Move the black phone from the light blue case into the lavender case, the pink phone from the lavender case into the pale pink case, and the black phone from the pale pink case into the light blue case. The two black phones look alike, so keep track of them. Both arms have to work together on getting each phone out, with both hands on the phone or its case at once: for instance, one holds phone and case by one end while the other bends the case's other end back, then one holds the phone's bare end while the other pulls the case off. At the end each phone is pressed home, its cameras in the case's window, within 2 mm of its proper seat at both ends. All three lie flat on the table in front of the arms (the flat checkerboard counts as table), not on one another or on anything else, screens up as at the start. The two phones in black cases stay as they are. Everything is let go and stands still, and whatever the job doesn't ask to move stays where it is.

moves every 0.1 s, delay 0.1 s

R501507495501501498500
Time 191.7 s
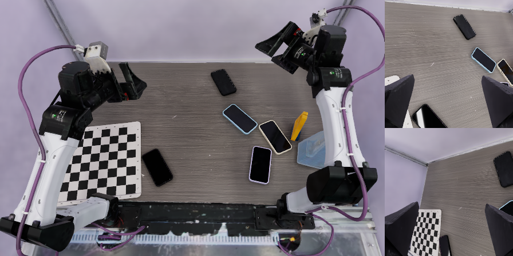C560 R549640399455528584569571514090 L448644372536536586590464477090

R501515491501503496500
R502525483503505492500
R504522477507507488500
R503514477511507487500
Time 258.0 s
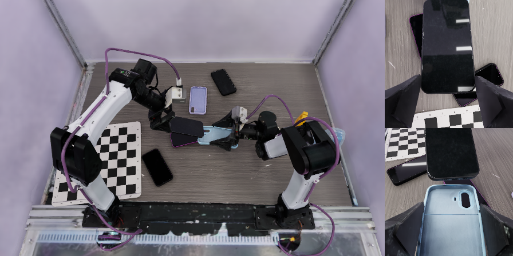C560 R508707362401503515515502599075 L475689365566575495502491400072

R508505503498530496490 L515492526509483491490
R510506505497532496490 L518498535510477490490
R512505507497533496490 L520500542511474490490
R513504508497534496490 L522498549514471491490
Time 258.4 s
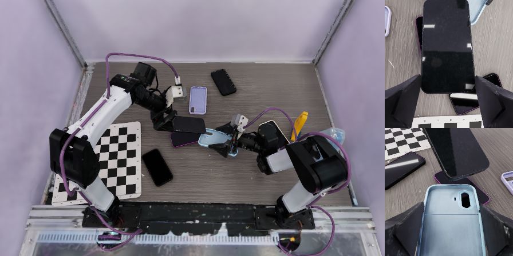C560 R509709360409508541542501591075 L477695369569572505518489402072

R515505508496534497490 L522495553516469491490
R516507507495535497490 L523492554517469491490
R518508507495535498490 L522489556518468490490
R520508507494536498490 L521488558519467490490
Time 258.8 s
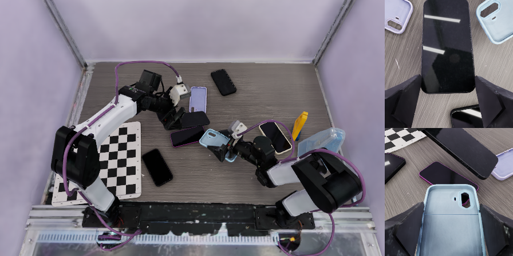C560 R511710359421511561561499579075 L480702376568570521539490409072

R522507507494537499490 L521490559519467491490
R524506507494537500490 L521493560519466491490
R525506506495537500490 L521496560518466492490
R526507505494538500490 L519496559519465492490
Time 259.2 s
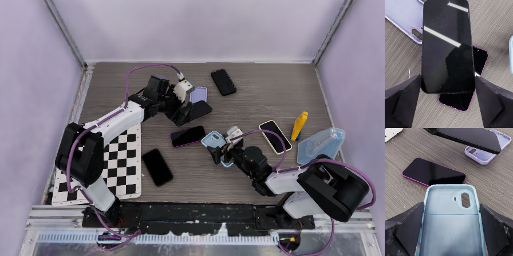C560 R513713358443516581582498558075 L486708387560566545564495423072

R526506504495538501490 L518492560520465492490
R524503504496538502490 L516489560521464491490
R522499506497538503490 L516486560522464491490
R520499505497538503490 L516483560523464491490
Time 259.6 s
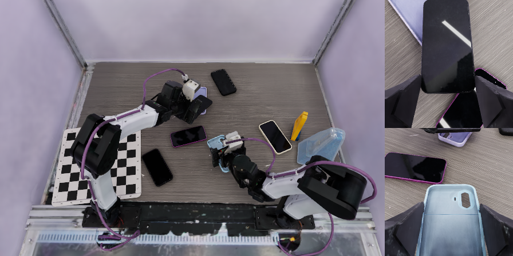C560 R517716357466521592593496536075 L490717396547565560579498439072

R521501502497537503490 L517477562525464491490
R521503500497537502490 L518470565527463491490
R523505498496537501490 L515471564526462492490
R523510496497536501490 L511475552524465492490
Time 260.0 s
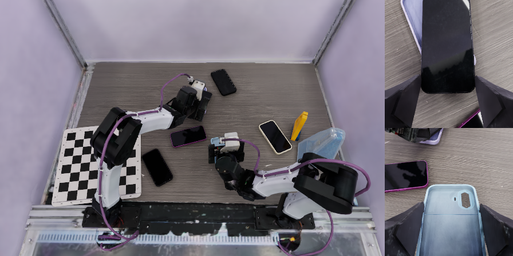C560 R520716357497525597600499504075 L495726407527559576593504463072

R525515494498535500490 L507479541522469492490
R525522493499526498490 L502477526520476493490
R525522494501518497490 L499475519517482493490
R522516495503512497490 L499477514515486494490
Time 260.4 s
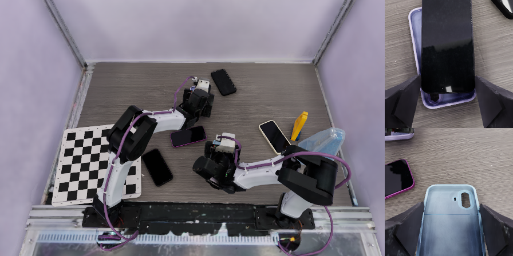C560 R522724356520531593598499480075 L498728412515552584598506479071

R515509498505508499490 L498480512513489495490
R511506500505506499490 L498481510513490495490
R508502500505504498490 L498481509512491496490
R508504500504504498490 L498481509511491496490
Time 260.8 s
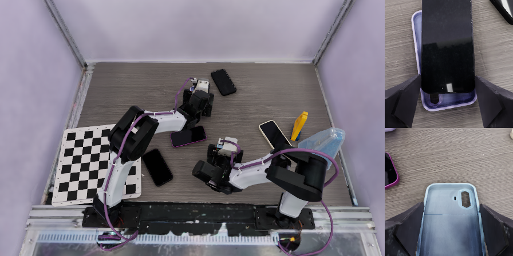C560 R524727355523530592597500476075 L498728413514549586598504482071

R508506500504503498490 L499481509510491497490
R509507500504503498490 L499481509510491497490
R509508499503503497490 L499481509510491497490
R509507499503503497490 L498481510510491497490
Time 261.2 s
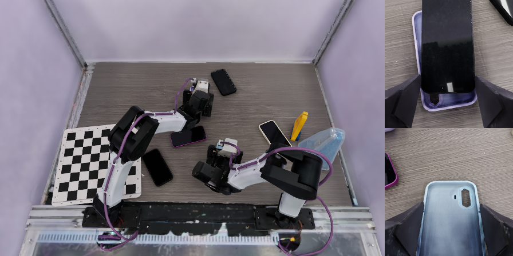C560 R524729355524529593597502475075 L498729413513549586598504483071

R509505499502502496490 L498481510510492497490
R509503498501502497490 L499481509509494497490
R509503498501502497490 L500482508508495496490
R509503498501502497490 L500485507506497497490
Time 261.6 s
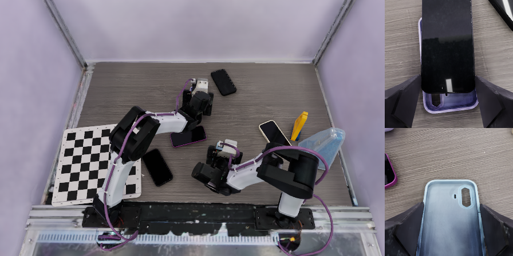C560 R524729356524528593597502474075 L497727414509544589599504488071

R509503498501502497490 L500489504504498498490
R509503498500502496490 L500493502
R509502498500501496490 L500496500
R508502498500501496490 L501497499
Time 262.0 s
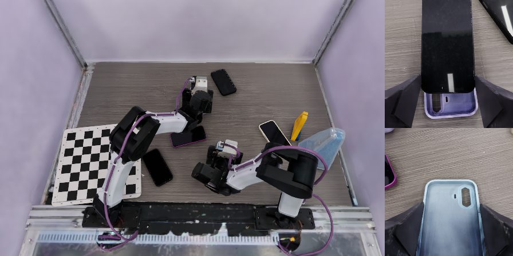C560 R524730356525527593596503473075 L497725416507540591600503491071

R507501498500501496490 L501498499
R504500499500500497490 L501498499
hold
L501498499
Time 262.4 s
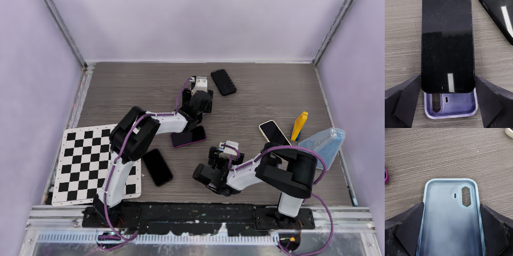C560 R526730355527527593596499473075 L497724416507540591600503491071

R498498501
R498498501
R498498501
R498498501
R498498501
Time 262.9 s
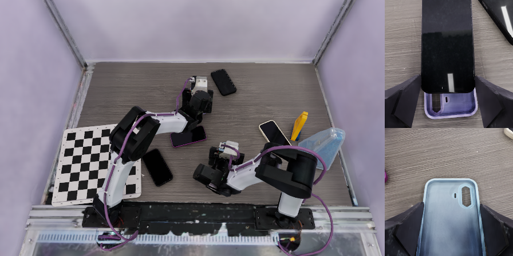C560 R527730355527527593596498473075 L497724416507540591600503491071

R498498500
R498499500
R498499500
R498499500500500502515 L501499495497499500490
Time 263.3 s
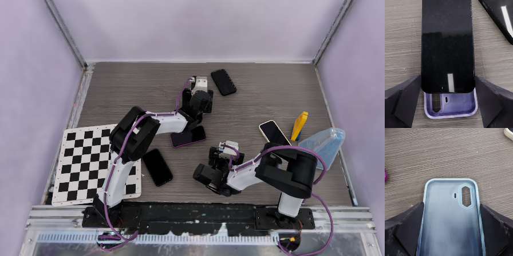C560 R527730355527527593596498473075 L497725416507541591600503491071

R498499500500500501515 L501499491494498500490
R498493501500500501514 L501498484491496500490
R497487501 L501495481489494499490
R496480501 L501493485490493498490
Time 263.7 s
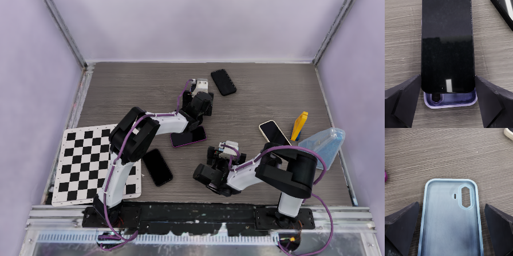C560 R527730355527527593596497473089 L497727410506549587599505491071

R495475502 L501493491493493498490
R492468503 L499496498497494498490
R491465503 L497500501499495499490
R495458504500499502500 L497498504500495499490
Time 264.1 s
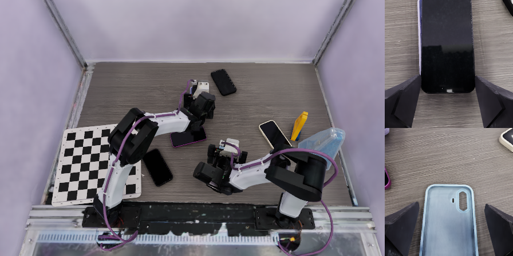C560 R526724355527526593596498473089 L498728407504555583600503493071

R500453505498498502500 L498497505501496499490
R504449505497497501500 L498496506502496500490
R501461505497497501500 L498496506502496500490
R512480511492492500500 L498496506502496500490
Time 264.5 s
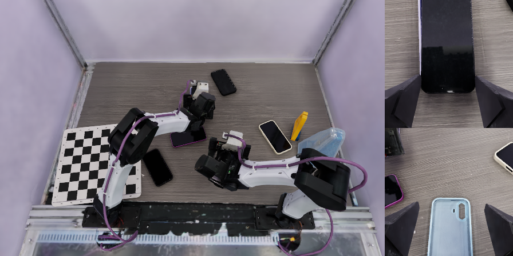C560 R527709356525526593597502474089 L498728407504555583600503494071

R523498515488487499500 L499496506502496500490
R525505516487486500500 L499496506502497500490
R519507517488482502500 L499497505502497500490
R510512519488478503500 L498501503
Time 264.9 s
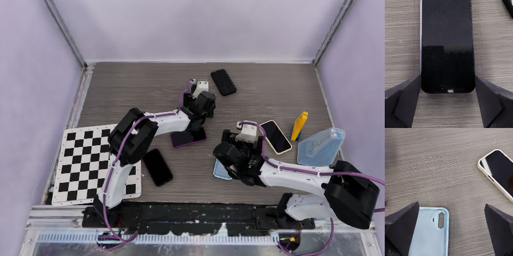C560 R539709359523534591597498476089 L498726408502554584600502496071

R510517518488477502500 L498504501
R514512520488476503500 L499504500
R510503521489473504500 L500505500
R505498519491474505500 L500505500
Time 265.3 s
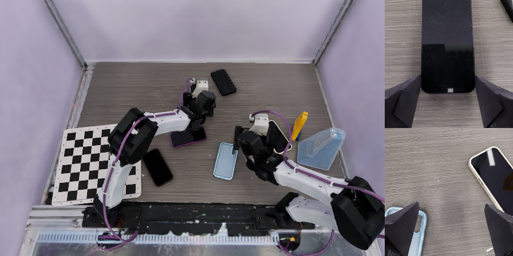C560 R551715365512549586599495488089 L497726408501553585600502498071

R506498519491473504500 L500505500
R507498520490471504500 L501504500
R505495519492473504500 L501504500
R509492523492473503500 L500503500
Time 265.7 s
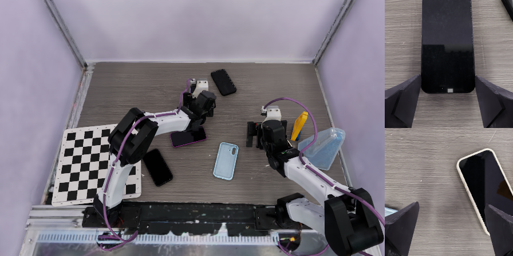C560 R562719369501560580600496501089 L497726408501553585600502498071

R506491523493471503500
R506490522494473503500
R508491521495476503500
R504492517496477502500
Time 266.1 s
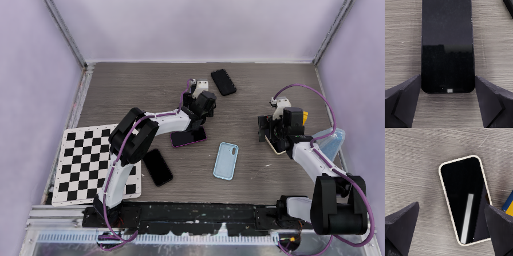C560 R570720373489569572598498517089 L497727408501554584600502498071

R502492516497479502500
R503491515498483502500
R501490513500485503500
R498492512501488504500
